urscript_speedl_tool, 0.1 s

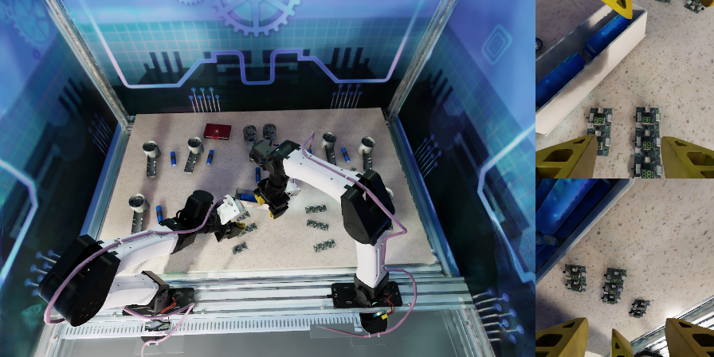R -2 798 395, -22 96 -17, 60 0 -80, 51. L -93 835 374, 67 63 39, 48 3 -88, 44. Camera 901, 0 84 54, 100 0 0

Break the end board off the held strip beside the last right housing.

speedl(in_tool([0.000, 0.000, 0.000, 0.00, 0.00, 0.00]), a=5) # right
rq_move(117) # right
speedl(in_tool([-0.026, 0.001, 0.023, 0.06, -0.01, -0.06]), a=5) # left
rq_move(138) # left
